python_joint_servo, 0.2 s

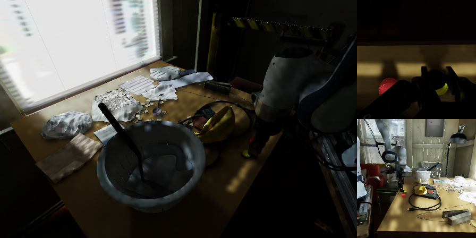R joints 23 11 -15 -166 20 174 16, 321 16 30, -3 0 -100, 45 89 -1, 29. Camera 474 476 520, 20 -74 -65, -96 -26 0
arm.servo_j([0.398, 0.183, -0.258, -2.893, 0.353, 3.036, 0.272])
arm.gripper.move(0.029)

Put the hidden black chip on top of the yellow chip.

arm.servo_j([0.384, 0.193, -0.252, -2.871, 0.366, 3.050, 0.260])
arm.gripper.move(0.000)
